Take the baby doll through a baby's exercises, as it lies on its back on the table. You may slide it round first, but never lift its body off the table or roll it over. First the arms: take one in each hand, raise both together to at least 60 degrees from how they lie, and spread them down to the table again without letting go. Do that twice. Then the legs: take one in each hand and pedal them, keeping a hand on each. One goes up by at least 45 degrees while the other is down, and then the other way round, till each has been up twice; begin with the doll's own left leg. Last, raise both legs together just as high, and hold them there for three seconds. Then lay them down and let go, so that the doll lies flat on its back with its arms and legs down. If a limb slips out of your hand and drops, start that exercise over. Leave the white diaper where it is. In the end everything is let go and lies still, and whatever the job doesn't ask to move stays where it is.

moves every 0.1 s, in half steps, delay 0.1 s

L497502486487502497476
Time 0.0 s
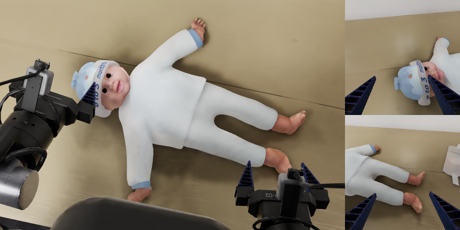C581 R548724262504556583600498497104e543663142 L444726306527555579595499468104e410685189

L496504472476504493476
L491500467472504491487
L492502463467504490500e426488540
L490502463467504490500e426486546
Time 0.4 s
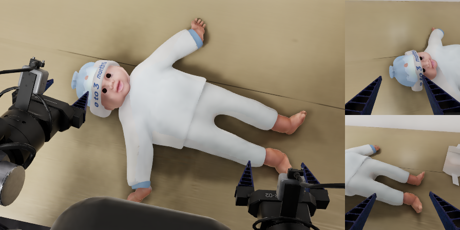C581 R548724262504556583600498497104e543663142 L443727300533568566593487467080e403685192

L490502463467506490500
L492502463465504491500
L494506460466502493500
L505510452464502495500
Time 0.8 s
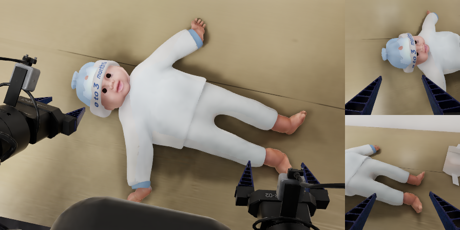C581 R548724262504556583600498497104e543663142 L443728291541579545591471469080e392682201

L513514444462500495500
L528516447471498500500
L538520447476496505500
L548518445478496504500
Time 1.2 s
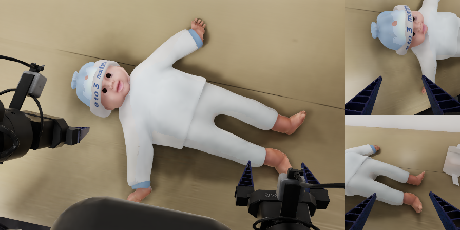C581 R548724262504556583600498497104e543663142 L446732279541587526591464479080e392683207

L551518451485496507500
L554518454492496510500
L558516453492496510500e522512510
L541510469495498505500e503504516
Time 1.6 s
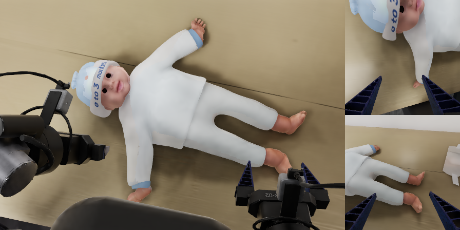C581 R548724262504556583600498497104e543663142 L456736270534592518594468487080e398687208

L539512470497498507500
L546516464496494511500
L555514460494496509500e533516522
L541512471495498507500e516510529
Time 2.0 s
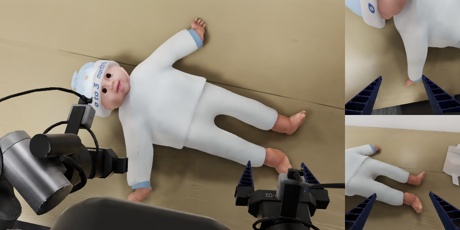C581 R548724262504556583600498497104e543663142 L465739263527595517596474492080e403689209

L528512476498500509500
L524510479497498507500
L525508481497498505500
L518508486e502502528
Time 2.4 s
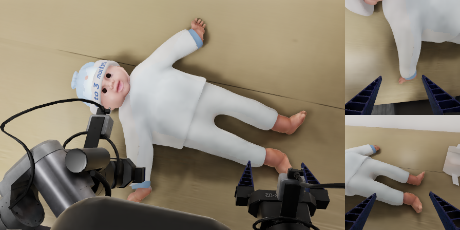C581 R548724262504556583600498497104e543663142 L471741258522596515598479495080e407691213

L514506487496500503500e493500534
L509506492499500504500
L511504492
L511504492498500502500
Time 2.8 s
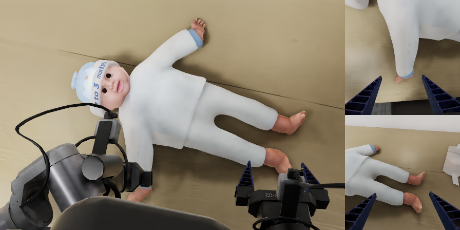C581 R548724262504556583600498497104e543663142 L473742256519597514598481496080e407691217

L511504492498498502500e499500527
L509504492e494498532
L504504497
hold
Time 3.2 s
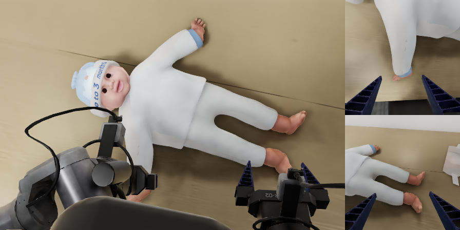C581 R548724262504556583600498497104e543663142 L475742255518597514598482497080e408691220

hold
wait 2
L504520501
L507538503
L502544502
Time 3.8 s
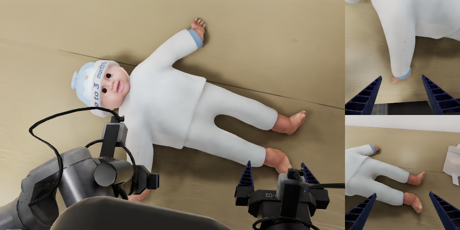C581 R548724262504556583600498497104e543663142 L476745255519597514598481497080e407691220

L502538502e497498513
L503532504e497498517
L503522504
L502518502
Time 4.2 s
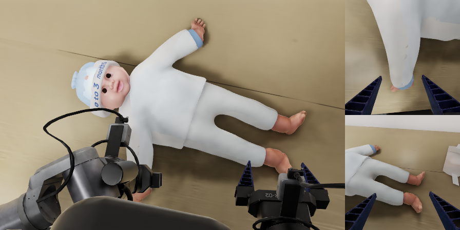C581 R548724262504556583600498497104e543663142 L477752256518597514598482497080e406691221

L502516502
L502514502
L502514502
L502514502e502500512
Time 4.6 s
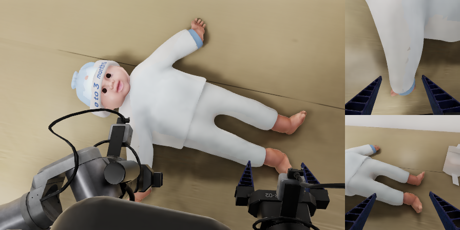C581 R548724262504556583600498497104e543663142 L477756256518597514598482497080e406691222

L502512502e503500514
L502510502
L502506500
hold
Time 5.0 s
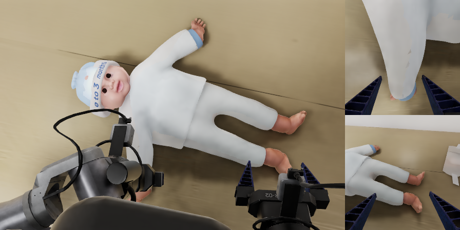C581 R548724262504556583600498497104e543663142 L478758256518597514598482497080e406691223

hold
hold
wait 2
L500500502498500502466
L500500502498500502466
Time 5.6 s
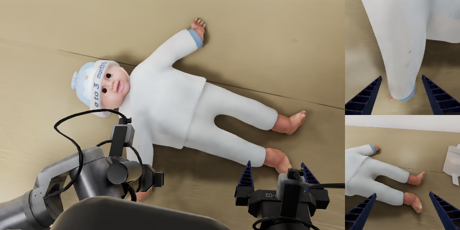C581 R548724262504556583600498497104e543663142 L478758256518597514598482497073e406691223

L498500500500500500480
hold
hold
hold
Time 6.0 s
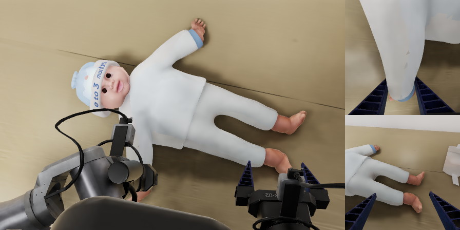C581 R548724262504556583600498497104e543663142 L478758256518597514598482497047e406691223

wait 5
R500500500500500500476 L486500511500512500490
R500500500500500500476 L470500522500522500490
R500500500500500500487 L459500537502526500492
L455500542502530500494
